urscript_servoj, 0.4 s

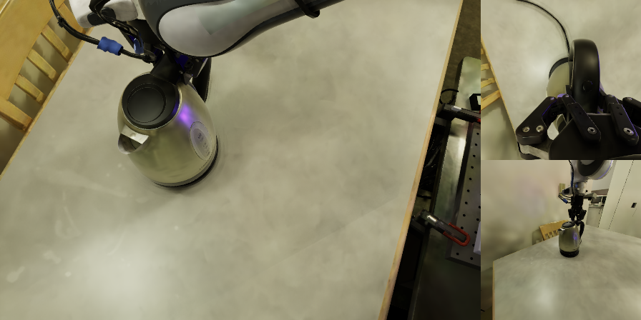R joints 2 28 8 -92 -5 120 -73, 670 102 227, -2 -2 -100, -99 12 2, 43. Camera 445 410 803, 13 -34 -93, -93 -36 0
servoj([0.0416, 0.4848, 0.1377, -1.6102, -0.0830, 2.0861, -1.2817])
rq_move(130)

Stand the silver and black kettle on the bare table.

servoj([0.1576, 0.3942, 0.1917, -1.6689, -0.0765, 2.0749, -1.1158])
rq_move(245)
